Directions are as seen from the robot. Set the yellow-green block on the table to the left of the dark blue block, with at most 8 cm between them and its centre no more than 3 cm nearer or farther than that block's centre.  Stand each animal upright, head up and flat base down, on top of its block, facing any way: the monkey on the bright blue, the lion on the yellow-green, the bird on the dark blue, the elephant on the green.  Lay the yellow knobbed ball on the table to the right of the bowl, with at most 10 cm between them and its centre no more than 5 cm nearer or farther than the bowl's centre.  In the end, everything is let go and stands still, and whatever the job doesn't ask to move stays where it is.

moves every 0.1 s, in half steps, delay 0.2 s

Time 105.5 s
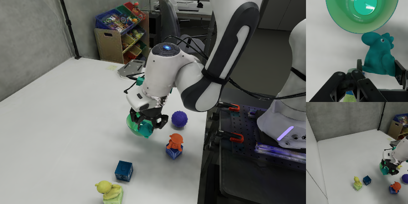C541 R497630355481597511596521481052e579480348

R514524435514522520490
R500534415515528527490
R485540397515536535490
R489556392520538537490
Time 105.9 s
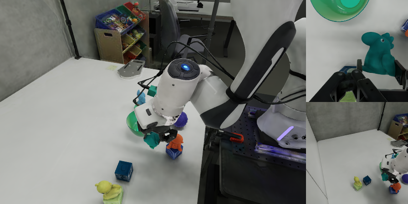C541 R503632344478596519592527471052e584481332

R493568394525536537490
R486576415524528533490
R478576435521520530490
R458570457513512524490
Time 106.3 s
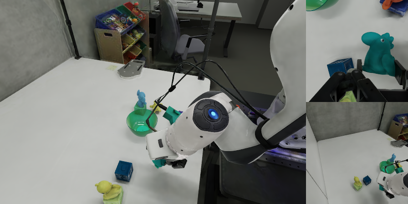C541 R510641326472591532580540456052e592493307

R448564470506506523490
R448562481501502516490
R455562483499500513490
R460554483497498511490
